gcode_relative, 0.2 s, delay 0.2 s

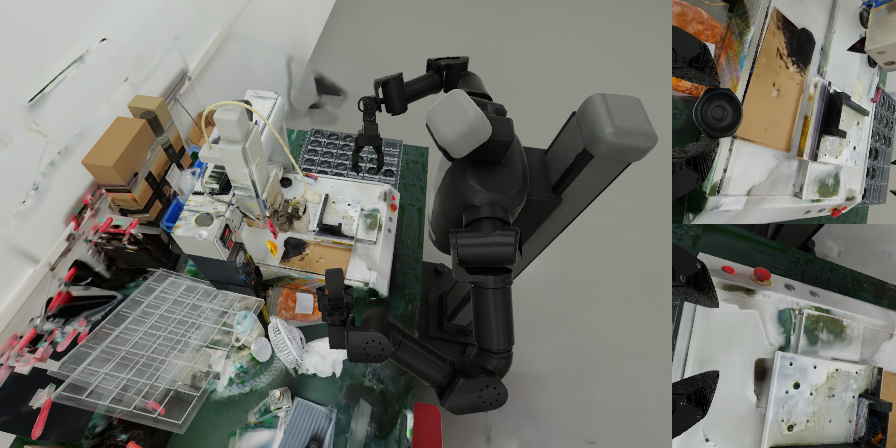R 310 -224 230, -10 45 -89, 99 17 -2, 63. L 346 246 214, 17 -72 -68, -97 -25 2, 52. Camera 259 670 1201, 11 -55 -83, -98 -19 0

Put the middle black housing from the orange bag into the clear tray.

T1 G91 G1 X20.2 Y43.1 Z20.2 A-0.3 B0.0 C-4.2 S63.5
T2 G91 G1 X4.3 Y-54.6 Z12.3 A0.1 B-0.2 C-2.7 S39.8
